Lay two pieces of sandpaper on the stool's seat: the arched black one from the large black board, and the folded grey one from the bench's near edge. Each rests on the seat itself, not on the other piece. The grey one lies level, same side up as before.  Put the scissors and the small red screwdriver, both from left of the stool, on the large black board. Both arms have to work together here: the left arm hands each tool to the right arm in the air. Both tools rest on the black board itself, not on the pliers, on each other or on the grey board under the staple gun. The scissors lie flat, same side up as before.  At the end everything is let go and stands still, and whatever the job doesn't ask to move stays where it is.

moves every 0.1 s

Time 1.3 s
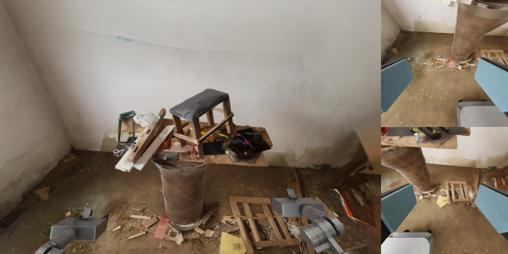C535 R600677370499568574600499502082e607638254 L401690354499567574600501500082e396641238 E500536

R505496496498504501460 L500495500499501500500 B500500502
R509490493496507502460 L497492500497503501500
R514484490495511503473e511496507 L497487502497504502500
R518481487494514503491e513495511 L497484503496504502500
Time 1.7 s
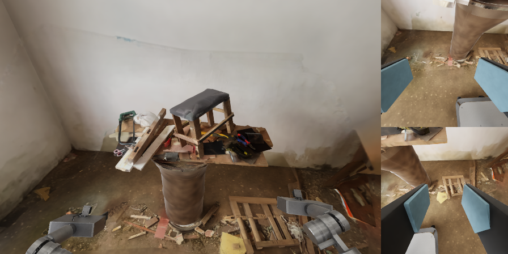C535 R606674365507574567599503487043e608637256 L402686354502571571600500497082e392640241 E500536

R520479487493514503500 L497480503495505502500
R521479486492515504500 L496477504495506502500
R520477487493515504500 L497475504495506502500
R519479487494515503500 L496475503494506502500
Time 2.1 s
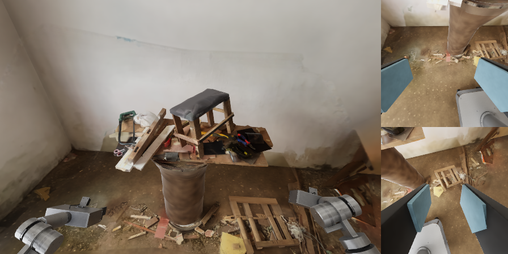C535 R615666358517582554593504464040e608635263 L403676355508577563599500488082e384637250 E500536

R520480486493515503500 L496475504494506502500
R520479486492515504500 L496475504494506502500
R520477488493515504500 L496476504494506502500
R520478488494515504500 L497475506495506502500
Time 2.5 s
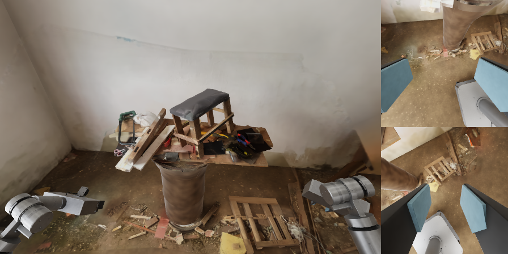C535 R624658350524589538581503442040e608631273 L403665356513583554598499478082e377632262 E500536

R520478487494515503500 L495478505496505502500
R520479487493515503500 L495482504496504502500
R516483491495511503500 L496486503497503501500
R512486493496508502500 L496487503498502501500
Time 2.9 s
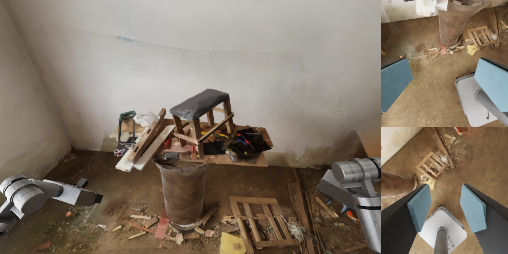C535 R632650345525594525568501427040e609626282 L404658357516586548596498471082e374627270 E500536

R506492497498505501500 L495493502
R502496501 L495499502
R500498501 L496501500
L496501500
L496501501
L496501501
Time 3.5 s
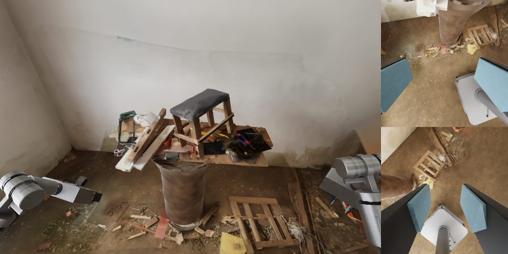C535 R633649344525594523566500425040e610625284 L403656358516586548596498471082e373626272 E500536

L497500500
hold
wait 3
B505499501
B510498502
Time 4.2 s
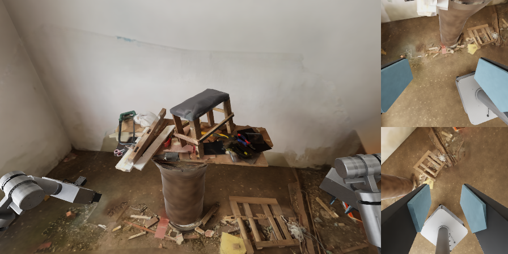C535 R633649345525594523566500425040e610625284 L403657358516586548596499471082e373625272 E500536

B514498504
B518497504
B518496504
B519496505
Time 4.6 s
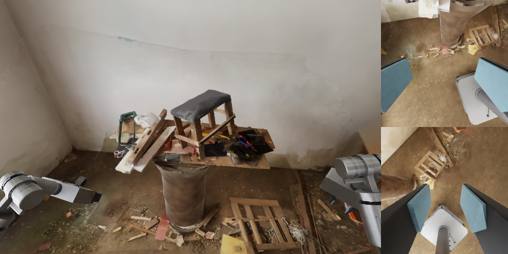C534 R631645342525594523565500424040e607621282 L400652356516586548596499471082e370621271 E500536

B519496505
B519496505
B518496505
B518496505
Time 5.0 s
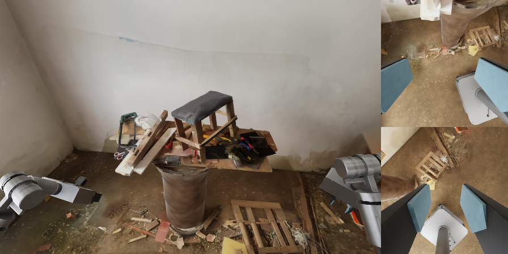C535 R632649344525594522565500424040e608624283 L402656359516586548595499470082e371625273 E500536

B518496505
B518496505
B518496504
B519496504
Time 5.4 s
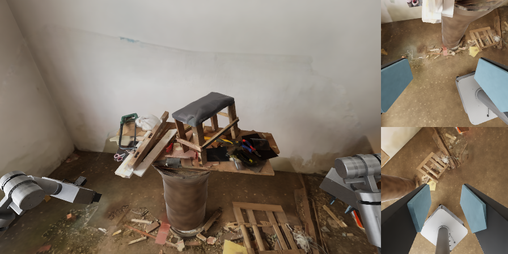C534 R633647346525594523566500425040e610622286 L402654358515586548596499472082e373623272 E500536

B519496505
B519496505
B518496505
B518496505
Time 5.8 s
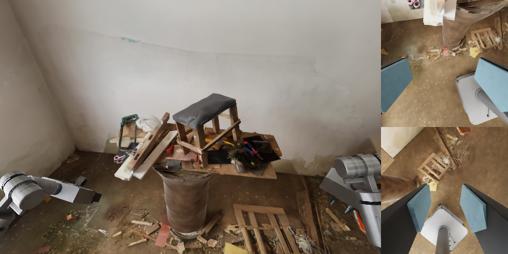C534 R636650347525594523566500425040e613626286 L405658359515586548596499471082e376626273 E500536

B518496504
B518496504
B519496505
B519496505
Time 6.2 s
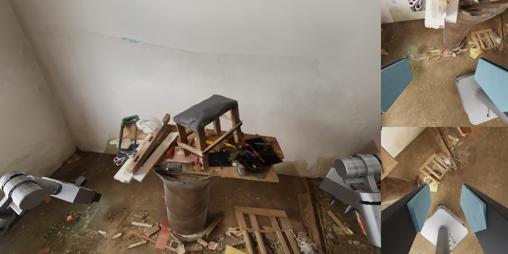C535 R634649344526594522565500424040e610624283 L404656360516586548595499470082e373625274 E500536

B519496505
B518496505
B518496504
B518496504
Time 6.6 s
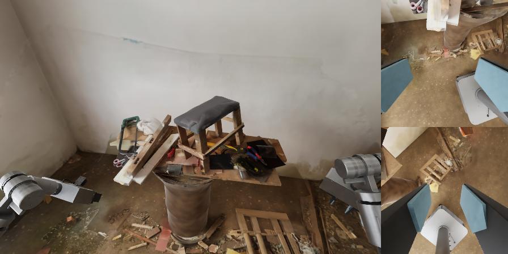C535 R635649345525594523566500425040e611625284 L404657356515586548596499472082e375626270 E500536

B518496505
B518496505
B518496505
B518496505
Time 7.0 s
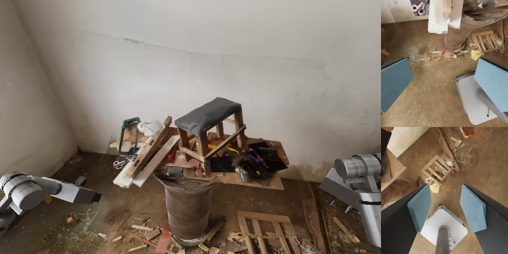C534 R634648344525594522565500424040e610624283 L404655359516586548595499470082e373624273 E500536

B519496504
B519496505
B519496505
B519496505
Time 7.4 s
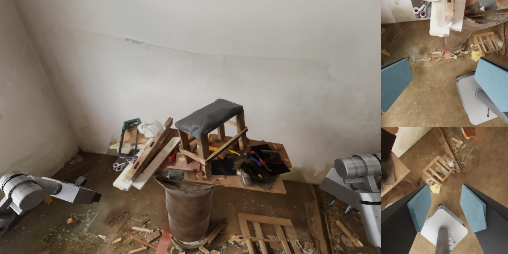C534 R635647346525594523565500424040e611623285 L404655360516586548596499471082e374624274 E500536

B518496505
B518496504
B518496504
B518496504
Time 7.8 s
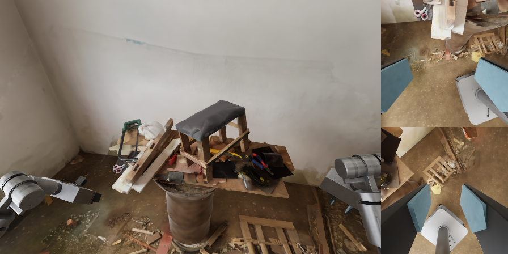C535 R632649340525594522565500424040e608624279 L401656355516586548595499470082e371625270 E500536

B518496505
B518496505
B518496505
B519496505
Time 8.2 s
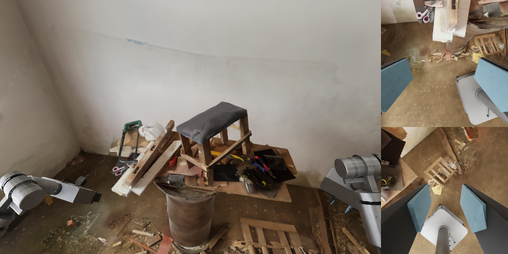C535 R632647343525594522565500424040e608623282 L402655358516586548595499470082e371623273 E500536

B519496505
B519495505
B518495505
B518496504
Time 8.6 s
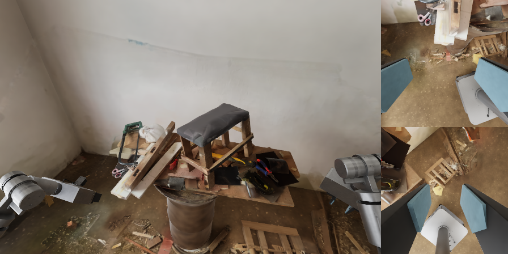C534 R629643343526594522565500424040e605619282 L399650359516586548595499470082e368619274 E500536

B518496504
B518496505
B518496505
B518496505
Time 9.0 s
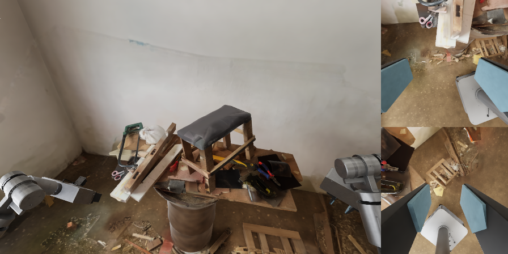C534 R631648344525594522565500424040e607623283 L401655359516586548595499470082e370624273 E500536

B518496505
B519496505
B519496504
B519496504
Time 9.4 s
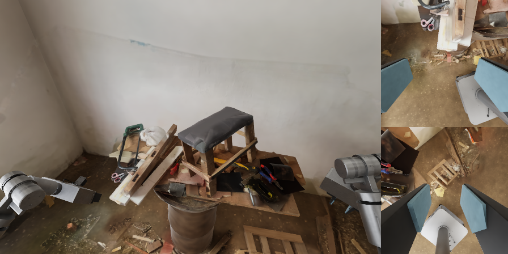C535 R636648344525594523566500425040e612624283 L405656357515586548596499471082e375625271 E500536

B519496505
B518496505
B518496505
B518496505
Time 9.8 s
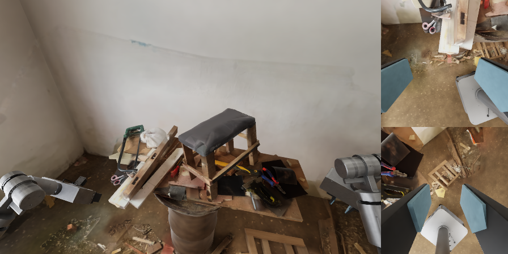C535 R630650342525594522565500424040e605626281 L399658357516586548596499470082e368627271 E500536

B518496505
B518496505
B518496504
B518496504
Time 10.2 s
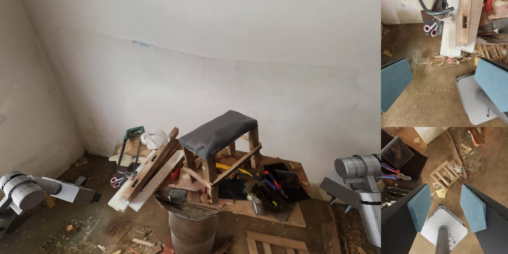C534 R635646344525594523566500425040e611621284 L404653358516586548596499471082e375622272 E500536

B518496504
B518495505
B519495505
B519496505
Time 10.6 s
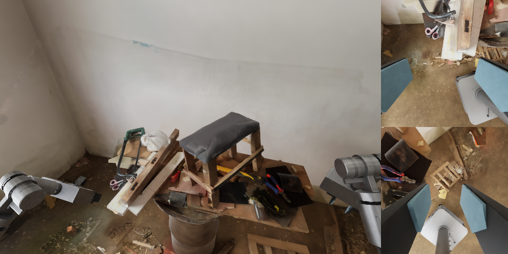C535 R634649346525594523566500425040e611625285 L403657359515586548596499471082e374626273 E500536

B519496505
B518496505
B518496504
B518496505
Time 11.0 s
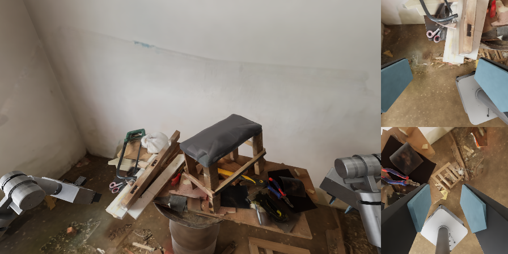C535 R634647342525594522565500424040e610623282 L403655358516586548595499470082e373624272 E500536

B518496505
B518496505
B518496504
B518496504
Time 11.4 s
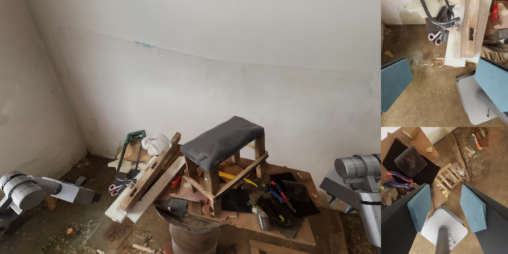C535 R635648345525594522565500424040e611623284 L404655360516586548595499470082e374624274 E500536

B518496505
B519496505
B519496505
B519496505
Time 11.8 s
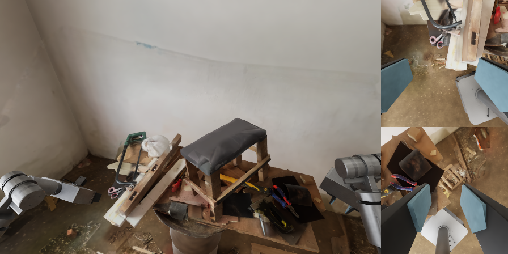C535 R633653339525594522565500424040e609629278 L402660353516586548596499471082e372629267 E500536

B518496505
B518496504
B518496504
B518496505
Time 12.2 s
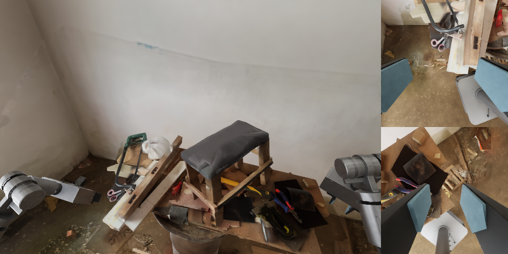C535 R632649346525594523565500424040e608624285 L401656360516586548596499471082e371625274 E500536

B518496505
B518496505
B518496505
B518496505
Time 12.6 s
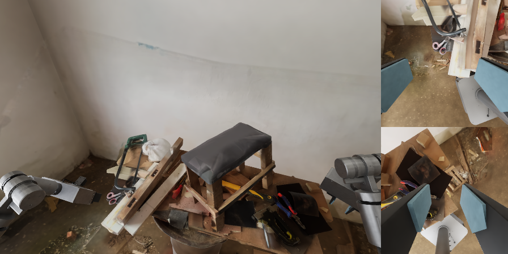C534 R633646347525594523566500425040e609621287 L402653361516586548596499471082e372622275 E500536

B519496504
B519496504
B519496505
B519496505
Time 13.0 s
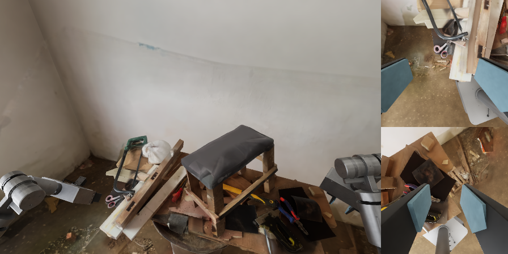C535 R632649341526594522565500424040e608625280 L402657356516586548595499470082e371626271 E500536

B518497505
B518497505
B518497505
B518497504
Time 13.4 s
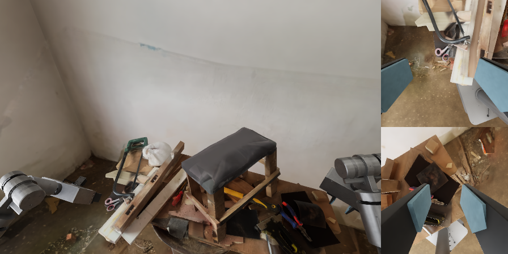C534 R634648343525594522565500424040e609623282 L403655358516586548595499470082e372624273 E500536

B514498503
B509499502
hold
hold
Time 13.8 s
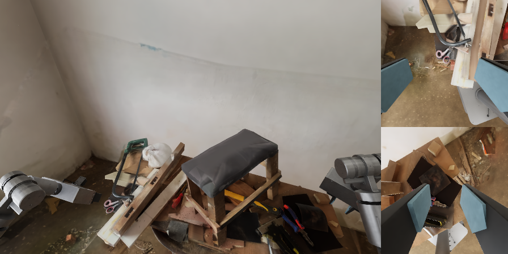C534 R633648344525594523565500424040e609624284 L402656359516586548596499471082e372625273 E500536

hold
hold
R502503502500503501500e500500500
R506512505501511504500e498499502
R510524507501521509500e495499504
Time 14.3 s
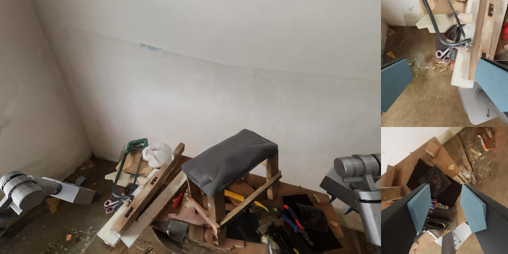C534 R635652346524595520555504417040e608624284 L402656359516586548596499471082e372625273 E500536

R510536507500529512500e493497507
R506544506499533513500e492497508
R499550504498533515500e492496509
R492551502497530514500e491496509
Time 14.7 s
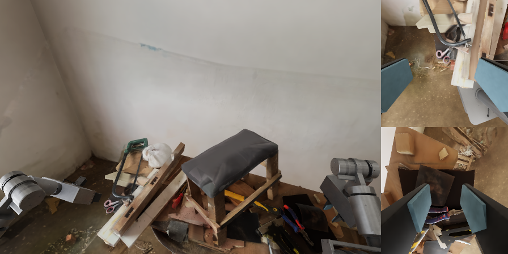C534 R637672348511599510507509401040e605623287 L402656359516586548596499471082e372625273 E500536

R485547500496526512500e492496508
R483536500497519510500e494497506
R488521499497511506500e496498504
R495507499499504502500e498499502
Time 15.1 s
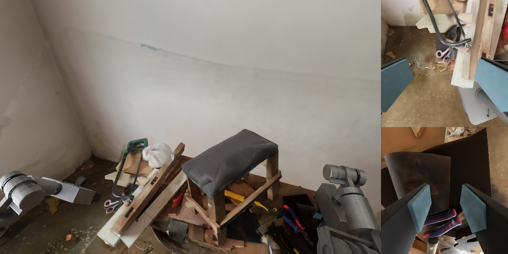C534 R631685348501600503482504402040e602622290 L402656359516586548596499471082e372625273 E500536

hold
hold
hold
hold
R500507501e501500499
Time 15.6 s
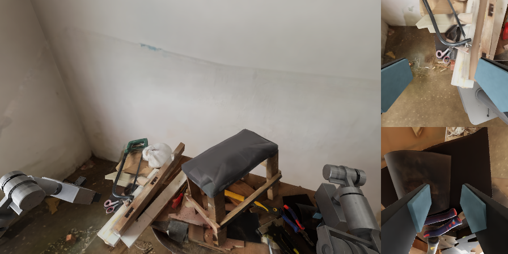C534 R631686348501600504482504402040e602622290 L402656359516586548596499471082e372625273 E500536

R500521501e502502497
R500523499e502502497
R500511498e501501498
R500503499
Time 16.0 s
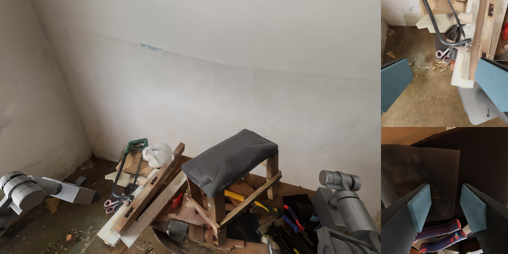C534 R631692349501600504482504402040e603622289 L402656359516586548596499471082e372625273 E500536

hold
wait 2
R500501500
R500502500
R500503499
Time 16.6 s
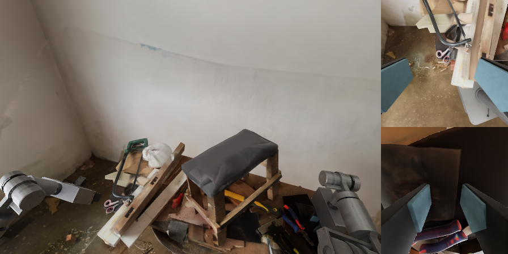C534 R631693348501600504482504402040e603622289 L402656359516586548596499471082e372625273 E500536

R500503499
R500503500
R500503500
R500503500
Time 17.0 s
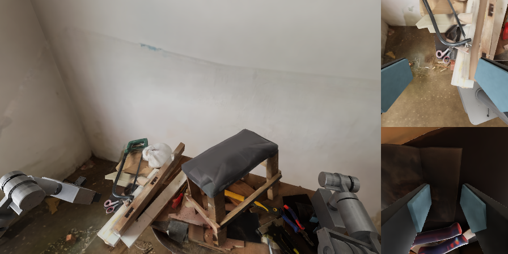C534 R631694348501600504482504402040e603622289 L402656359516586548596499471082e372625273 E500536

R500503500
R500500500
R500500500
R500500500
R500499499
R499498499
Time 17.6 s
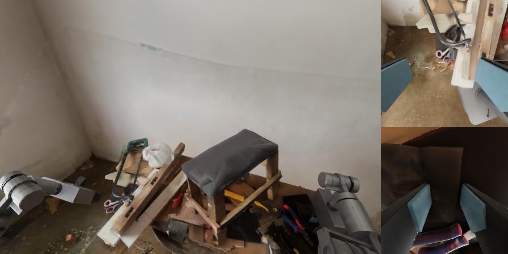C534 R631694348501600504482504402040e603622289 L402656359516586548596499471082e372625273 E500536

hold
hold
hold
hold
R500500500500500500460
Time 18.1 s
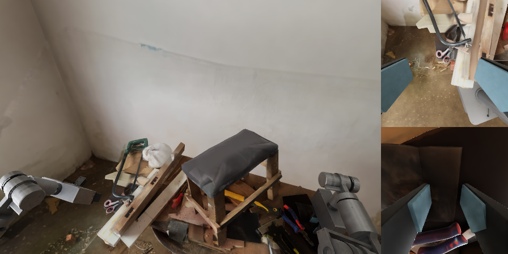C534 R631694348501600504482504402032e603623289 L402656359516586548596499471082e372625273 E500536

R500502500500500500460
R500502500500500500475
R500501500500500500492
R500500500500500500492
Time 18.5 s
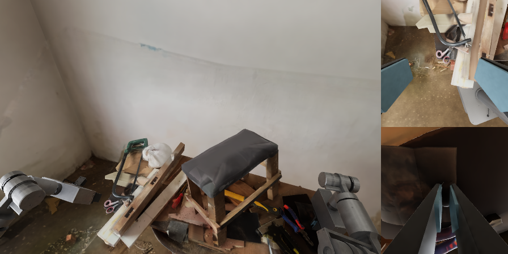C534 R631694348501600504482504402008e603622289 L402656359516586548596499471082e372625273 E500536

R501500500500500500492
R500499500
hold
hold
R500499500
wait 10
R501487504
R501473508
R502460512503498499492
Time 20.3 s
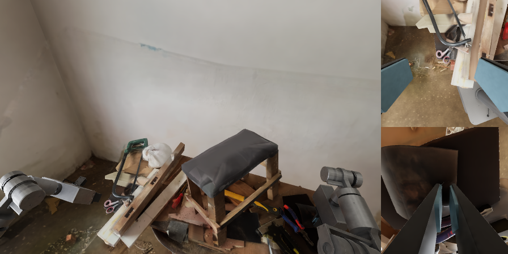C534 R631687349501600504482504402008e602621290 L402656359516586548596499471082e372625273 E500536

R503451514507497499492
R501449513512497499492
R499449512515496498492
R492450510516493500492
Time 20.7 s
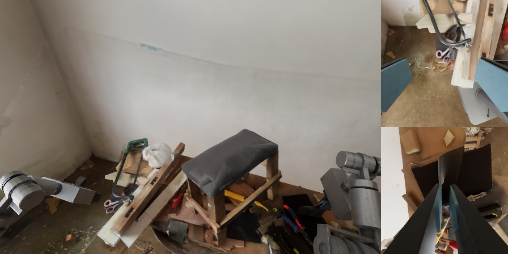C534 R631664355501597523488523403008e600621291 L402656359516586548596499471082e372625273 E500536

R485452508516491502492
R481458506515491502492
R479461505515490503492
R477461505515489504492
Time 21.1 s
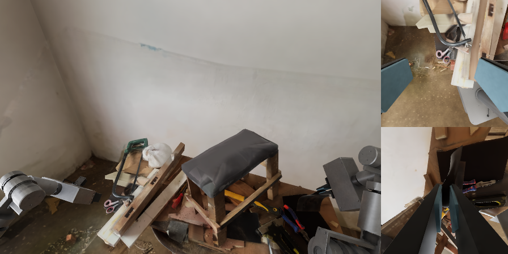C534 R622645358492590544501544410008e596621291 L402656359516586548596499471082e372625273 E500536

R478462504514490503492
R477462504514490503492
R477461505514489503492
R477460504515489504492e502496504
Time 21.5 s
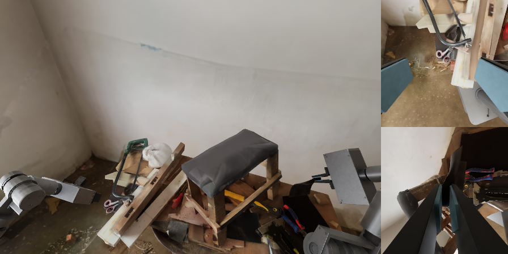C534 R612628359479577560512563423008e593619293 L402656359516586548596499471082e372625273 E500536

R478461504514489504492e503497504
R479462503514490503492
R478461504515490503492
R476461504514489503492
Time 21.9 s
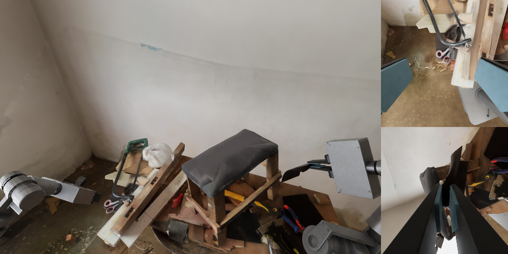C534 R602611361464562570520578441008e593617295 L402656359516586548596499471082e372625273 E500536

R477461504514490503492
R478461504514490504492e507496504
R478461503514489504492e511498502
R484470502511492502492
